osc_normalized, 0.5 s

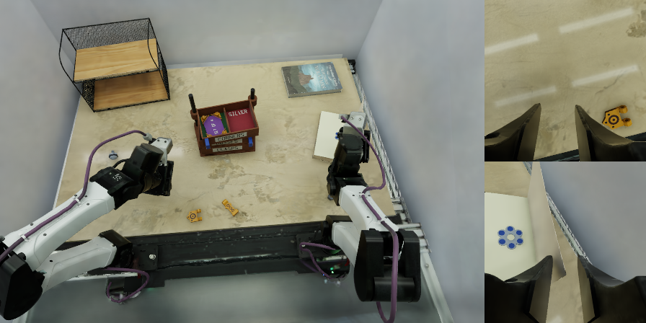R 274 -431 141, 76 -61 -23, -49 -77 40, 30. L 202 185 93, 54 -15 -83, -26 -96 0, 40. Camera -166 -35 902, 47 -3 -88, -8 -100 -1

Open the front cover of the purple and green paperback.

[-0.091, -0.234, 0.031, 0.367, -0.195, 0.139, 0.32, 0.000, 0.000, 0.000, 0.000, 0.000, 0.000, 0.10]
